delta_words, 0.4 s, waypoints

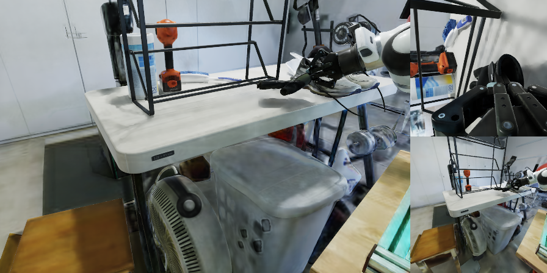R 318 175 802, -73 44 53, 40 90 -18, 3. Camera 255, -1 44 90, 100 1 0

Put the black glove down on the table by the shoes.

R right 6 down 18 away 16 tipaway 1 ccw 1 tipright 1 close 3
